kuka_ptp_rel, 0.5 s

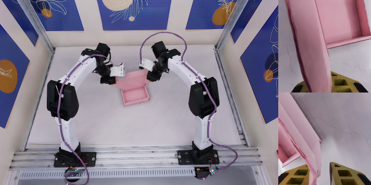R joints 24 116 101 -55 -15 -44, 415 -79 126, 20 37 -91, 94 -34 7, 17. L joints -18 114 100 -65 20 71, 385 118 126, 6 -36 -93, -100 0 -6, 2. Camera -179 -11 955, 51 -1 -86, -2 -100 0

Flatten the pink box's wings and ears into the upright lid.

R: PTP_REL {A1 -1.71, A2 8.70, A3 14.43, A4 -11.87, A5 -3.44, A6 -18.83}
R: GRIP(10.8)
L: GRIP(0.0)
